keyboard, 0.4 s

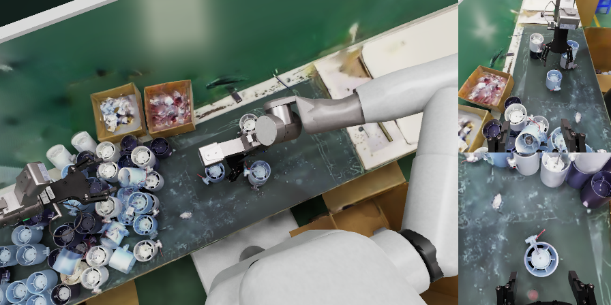R -16 893 180, -47 87 -16, -33 -1 95, 70. L -287 738 123, 75 50 44, 50 1 -87, 70. Camera 983, 0 97 23, 100 0 0

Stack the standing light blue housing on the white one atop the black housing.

R> a10 f23 s4
